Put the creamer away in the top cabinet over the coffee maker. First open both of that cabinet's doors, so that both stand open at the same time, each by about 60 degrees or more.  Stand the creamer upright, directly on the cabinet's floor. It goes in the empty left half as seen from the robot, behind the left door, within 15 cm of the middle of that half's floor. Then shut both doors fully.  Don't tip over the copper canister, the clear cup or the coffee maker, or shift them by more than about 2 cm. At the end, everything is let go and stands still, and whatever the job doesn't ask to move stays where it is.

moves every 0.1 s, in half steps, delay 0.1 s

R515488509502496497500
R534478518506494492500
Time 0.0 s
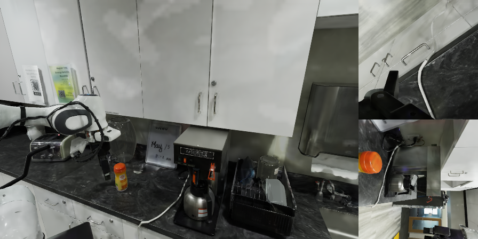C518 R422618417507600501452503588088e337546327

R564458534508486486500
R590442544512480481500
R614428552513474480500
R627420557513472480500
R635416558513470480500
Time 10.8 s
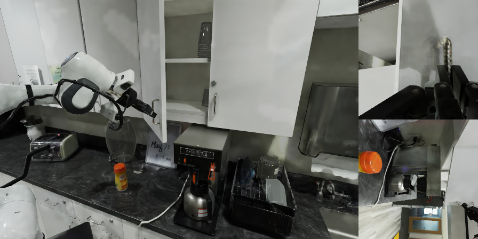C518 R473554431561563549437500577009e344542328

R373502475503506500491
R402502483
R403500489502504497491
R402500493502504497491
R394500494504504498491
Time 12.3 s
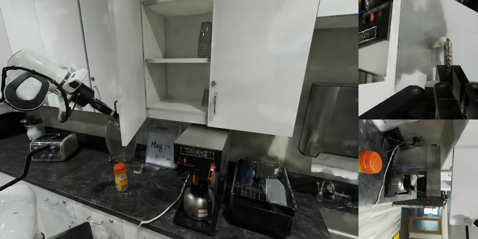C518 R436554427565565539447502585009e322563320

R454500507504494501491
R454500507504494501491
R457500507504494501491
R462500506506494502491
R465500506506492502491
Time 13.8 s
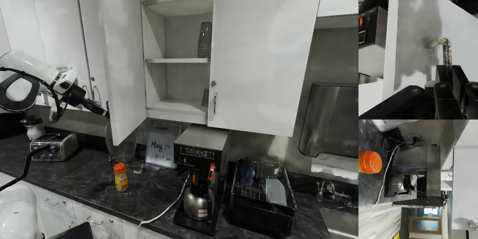C518 R428554428564564542446500584009e319568318

R508500499
R508500499
R508500499
R508500499
R508500499
R507500498
R507500498
R507500498
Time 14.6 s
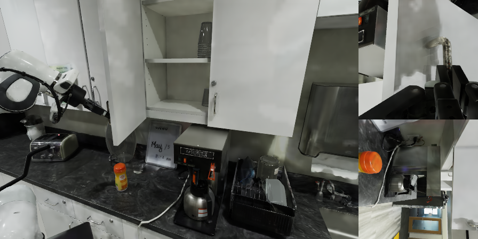C518 R428554428564564543445500583009e320568317

R507500498
R490500487498502499540
R473500476498502499540
R456500456497500500540
R442504441497498500536
R460502427496488502528
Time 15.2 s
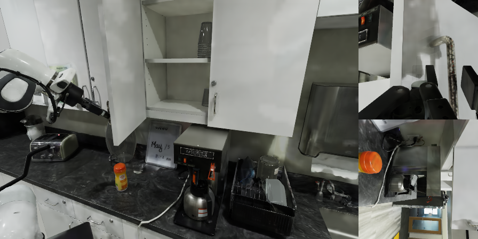C518 R427553425564564543445499584032e319570315

R485502418495480504519
R499506429495480504510
R522506441495476504500
R539504452493472502500
R553500455492470501500
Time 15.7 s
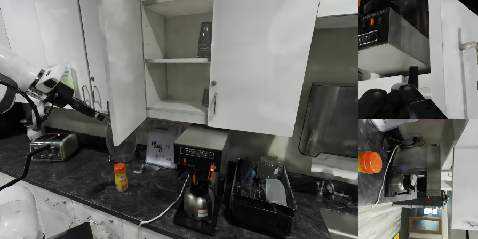C518 R428550410559563550437498577056e321578307

R538502471493476502500
R547498488494474501500
R560490501494472501500
R579482505494470498500
R567480511496476499500
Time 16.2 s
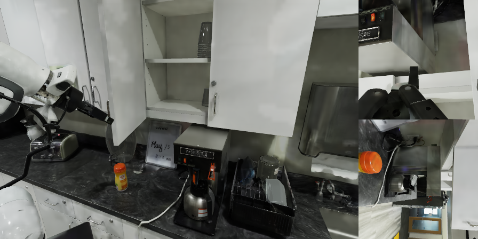C518 R437551403551564558426498567055e328577300

R572478525497476498500
R576476536498476496500
R588476540499474494500
R570478536498480496500
R573480543500480497500
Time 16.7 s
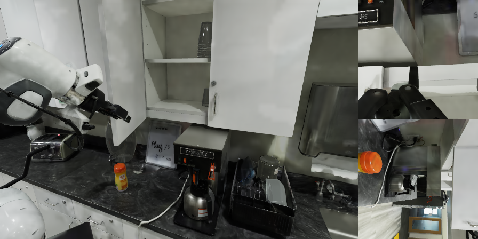C518 R452549403541561567415498553055e342568296

R576478548501480496500
R585478553502480494500
R569480548501484496500
R570480554501484496500
R573480556504484495500
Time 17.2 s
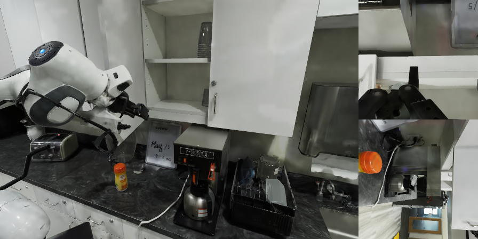C518 R466549408534558574410498543055e356561295

R582480561505482494500
R564480554505486496500
R566480558505486496500
R568478562508486496500
R578480565511486496500
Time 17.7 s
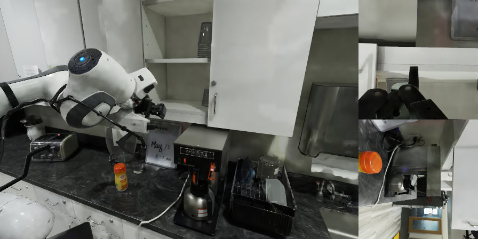C518 R479550414530555578407499536055e370556296

R562480557508488496500
R563482559508490496500
R568478560509490495500
R578480562512490494500
R563478556511492496500
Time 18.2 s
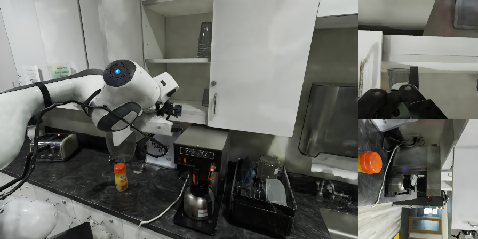C518 R492551421526549583405499530055e384553299

R565480557511492496500
R569478558511492496500
R579478561512494494500
R561476555511494496500
R563476559512496494500
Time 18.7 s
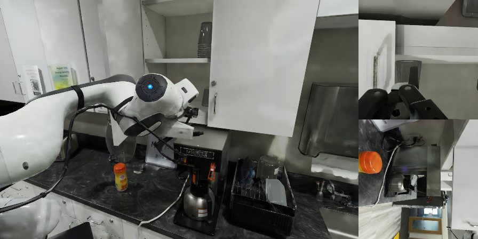C518 R506553427524543587404499527055e398553302

R568474560512496494500
R578476562513498493500
R561474555512498494500
R563472559512498494500
R565468560513498493500
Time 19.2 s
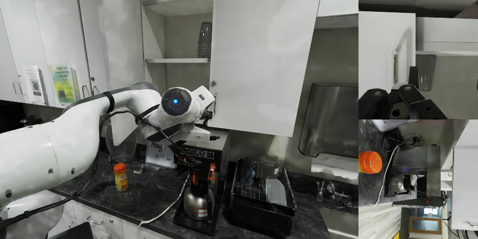C518 R519556434524536590404498526055e411555307

R573468566516500492500
R556466558513500493500
R549464561512498494500
R543458558512498494500
R540456556514498495500
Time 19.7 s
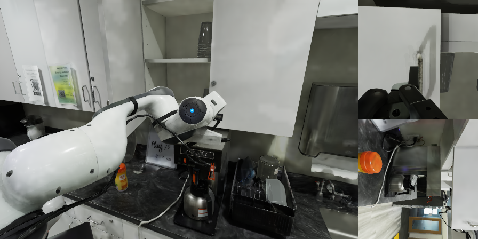C518 R531559441526532591404499528055e422557313

R537456554514498495500
R528456549514498495500
R522454544512498494500
R515452539511498496500
R510450536509498495500
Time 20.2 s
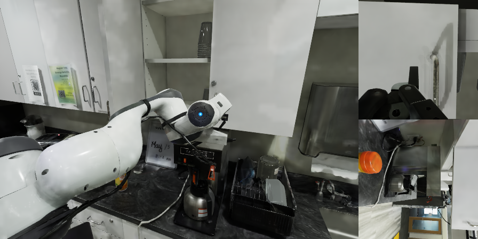C518 R538560447527529592404499528055e428560318

R508450536509498495500
R508450536509498495500
R508452536508498496500
R506452532508498496500
R502450527508498496500
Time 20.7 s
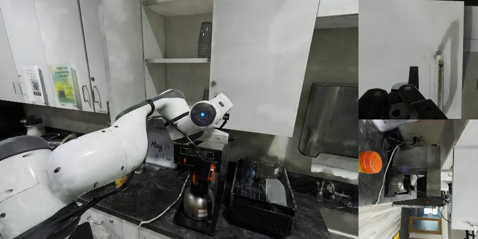C518 R539560451527528592404499529055e431560321

R500450523506498495500
R498450519506498495500
R498452519506498495500
R498452519506498495500
R497458518505498496500
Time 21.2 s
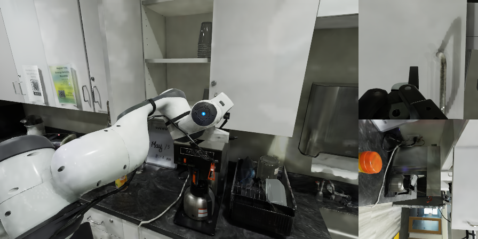C518 R540558452527527592404499529055e432560322

R496468512505498496500
R496482505
R497494500
hold
hold
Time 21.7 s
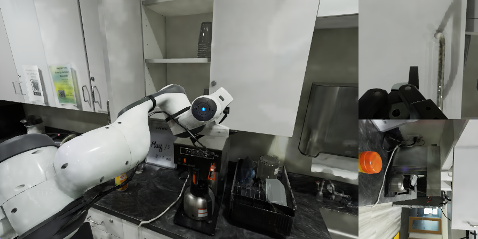C518 R540554454527524593404500528055e432560324

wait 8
R502502517
R507502533
R513500548
R519500555
R524498551
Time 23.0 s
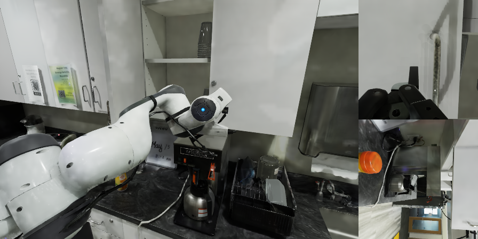C518 R539554458526523594404500527055e434561325

R528496542
R526494528
R527494521
R525492517
R524492518
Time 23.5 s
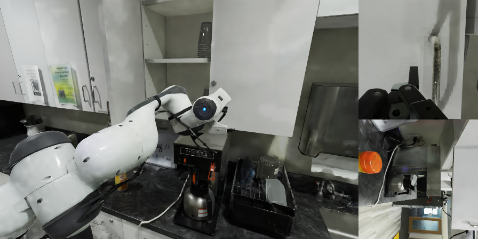C518 R541555465525523594403500526055e437561331

R523494520
R521494521
R521494516
R520492510
R519492505
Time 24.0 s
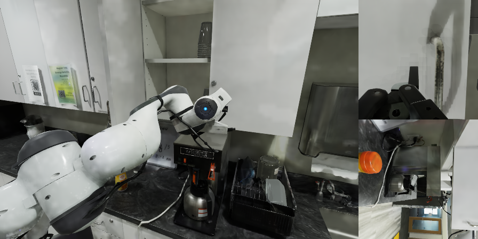C518 R542555468525522594403500526055e438562333

R519492502496504502500
R517492501496504502500
R516494502
R510494503
R506498502
